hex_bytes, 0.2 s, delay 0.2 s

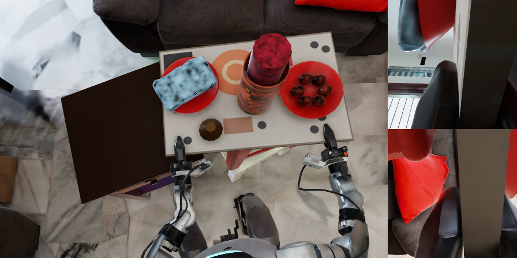R 317 1001 228, -19 2 98, 0 -100 2, 12. L -106 1001 196, -10 2 100, 0 100 -2, 12. Camera 1852, -6 97 22, 100 6 0

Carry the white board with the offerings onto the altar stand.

82280B8028068127F6FFF7DA7F97E9800800800FFF
